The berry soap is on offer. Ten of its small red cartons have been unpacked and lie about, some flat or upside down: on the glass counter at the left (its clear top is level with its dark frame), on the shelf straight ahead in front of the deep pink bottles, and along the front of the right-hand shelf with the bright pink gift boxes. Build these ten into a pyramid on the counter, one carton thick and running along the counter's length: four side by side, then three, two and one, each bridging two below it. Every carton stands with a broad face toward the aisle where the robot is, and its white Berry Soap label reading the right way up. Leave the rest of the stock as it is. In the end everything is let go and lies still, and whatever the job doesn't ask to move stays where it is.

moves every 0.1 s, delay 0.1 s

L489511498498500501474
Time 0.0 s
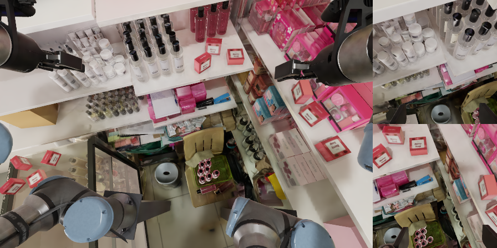C565 R569589318503588548600501493088 L421588331504588548600501491087

L478522496496500502474
L459542492492500503474
L443557489489500503490
L431570486487500503486
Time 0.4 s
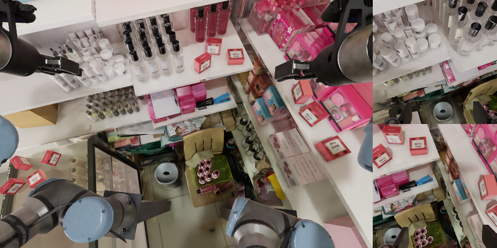C565 R569589318503588548600501493088 L416592330502589546600502491068

L423577484486500503500
L418582482486501503500
L416584480485501502500
L415585479486501502500
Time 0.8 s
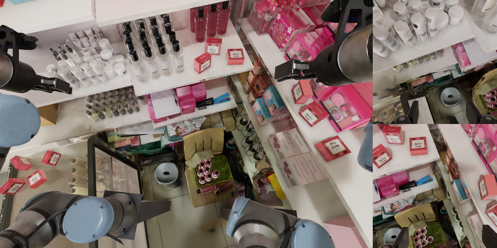C565 R569589318503588548600501493088 L399610327500594535599504491061

L414585478486501501500
L414585477487502501500
L415585476487502500500
L415585475488502500500
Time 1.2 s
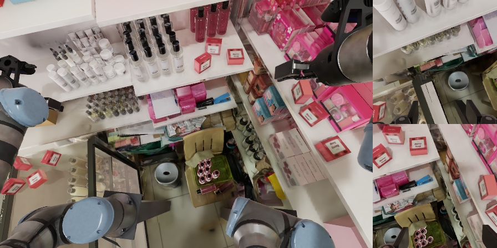C565 R569589318503588548600501493088 L378630322498597524599504489061

L415585474489502499500
L415585473489503499500
L415585473490503499500
L416586472491503499500
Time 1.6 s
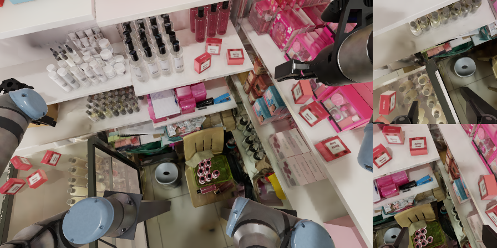C565 R569589318503588548600501493088 L360648318499599515599503487061

L416585473491503499500
L416585473492503500500
L417586473493503500500
L417587473494503500500
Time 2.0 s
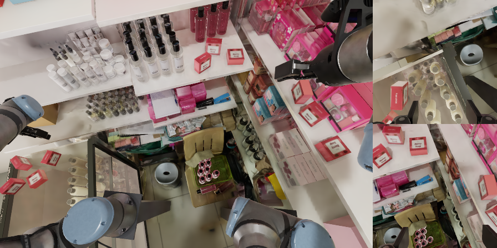C565 R569589318503588548600501493088 L340668311500600508599501484061

L418587473494503500500
L427582475495503500500
L436577478496503500500
L453566483497502500500
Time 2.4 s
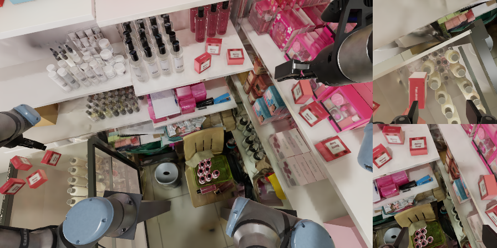C565 R569589318503588548600501493088 L318691304500600502598500482061

L467557488
L480540492
L489525495
L494514497
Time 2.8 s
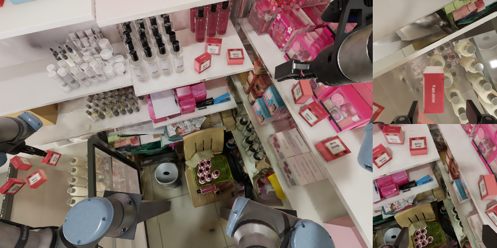C565 R569589318503588548600501493088 L309705301500600500598500480061

L497507499
L498503499
L498502500
L499501500
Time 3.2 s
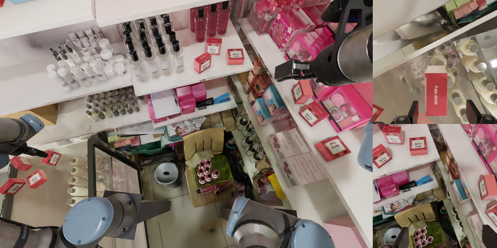C565 R569589318503588548600501493088 L308708301500600500598500480061

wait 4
L498512500
L495525499500501500500
L494537499
L495546499
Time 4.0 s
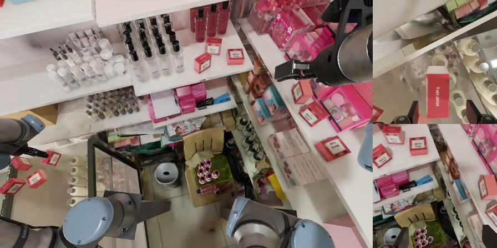C565 R569589318503588548600501493088 L307711301500600500598500480061

L496545499
L498541500
L499533500
L500527500
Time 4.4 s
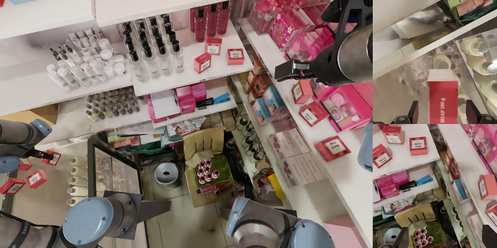C565 R569589318503588548600501493088 L306721300500600500598500479061

L500518500500500500460
L500510500500500500460
L500505500500500500460
L500502500
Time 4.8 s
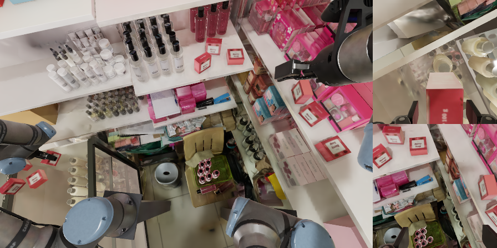C565 R569589318503588548600501493088 L306726301500600500598500479055

L500501500500500500460
L500501500500500500465
L501501499500500500469
L501501499500500500469
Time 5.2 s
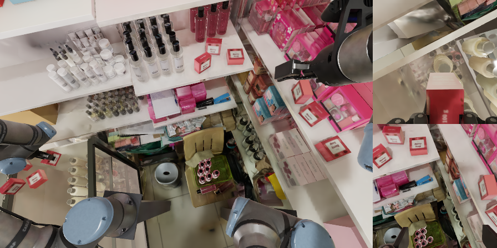C565 R569589318503588548600501493088 L306726301500600500598500479031

L501488499500500500469
L502476498
L510472487500496499490
L518470477500492498490
L532476456501485497490
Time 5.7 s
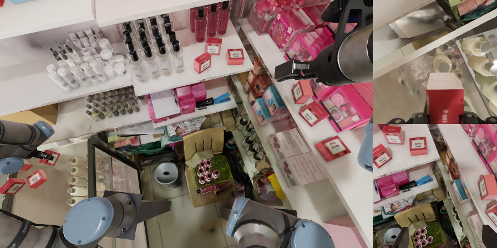C565 R569589318503588548600501493088 L307722300500600500598500480030

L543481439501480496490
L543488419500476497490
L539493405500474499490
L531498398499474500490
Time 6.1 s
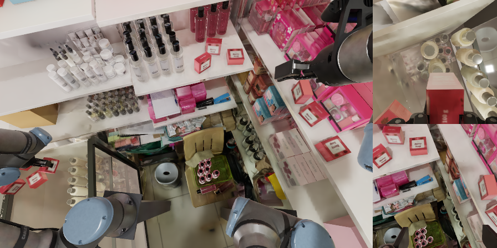C565 R569589318503588548600501493088 L314718289502600500600498492030

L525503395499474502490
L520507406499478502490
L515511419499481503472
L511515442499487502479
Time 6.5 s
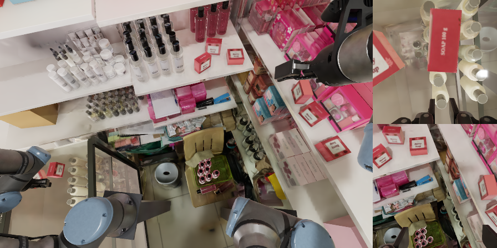C565 R569589318503588548600501493088 L321718262502600500599498516015

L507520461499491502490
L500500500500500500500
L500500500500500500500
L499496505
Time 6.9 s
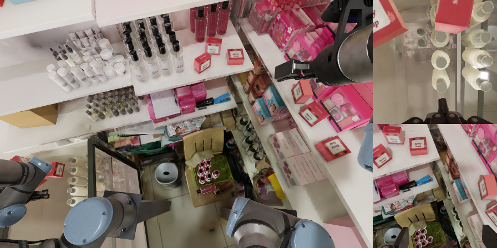C565 R569589318503588548600501493088 L323721252500600500597500524000

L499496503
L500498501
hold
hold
